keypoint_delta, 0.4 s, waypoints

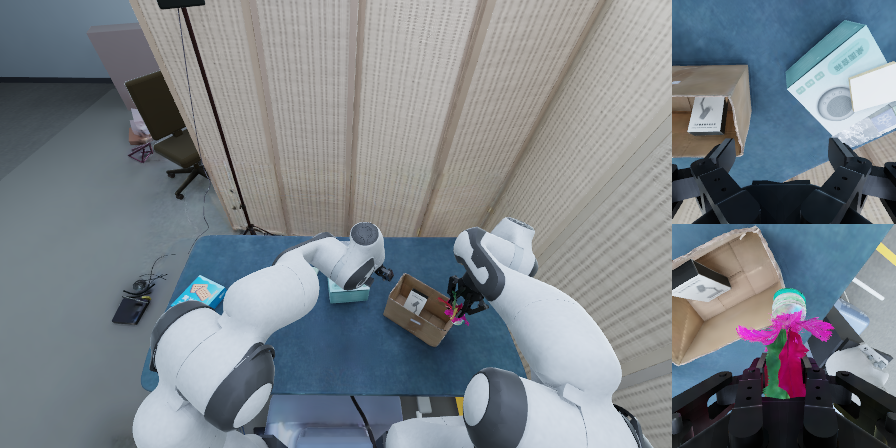R 385 836 407, -27 93 -26, 48 -10 -87, 28. L 142 850 553, 19 94 28, -81 -1 59, 85. Camera 1121, 1 74 67, 100 -1 0

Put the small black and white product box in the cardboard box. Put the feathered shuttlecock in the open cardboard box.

R481500536510500471528497484 L459494503504501499503498497
